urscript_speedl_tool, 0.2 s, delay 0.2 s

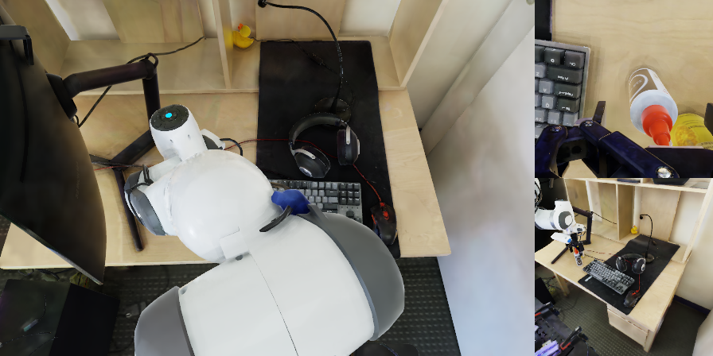R -170 839 362, 1 100 -2, -100 1 -9, 89. Camera 936, 0 89 45, 100 0 0

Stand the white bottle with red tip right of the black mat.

speedl(in_tool([0.000, 0.000, 0.000, -0.03, 0.02, -0.01]), a=5)
rq_move(115)
